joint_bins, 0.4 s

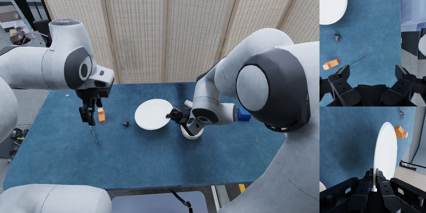R joints 16 9 -2 -146 115 141 66, 477 -37 119, 41 70 -59, 17 57 80, 4. L joints 0 -41 -1 -154 0 112 46, 325 248 302, -2 1 -100, -100 2 2, 85. Camera -102 16 808, 69 0 -73, 2 -100 2

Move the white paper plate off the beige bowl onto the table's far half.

137 153 135 159 166 142 131 1 128 128 128 128 128 128 128 255
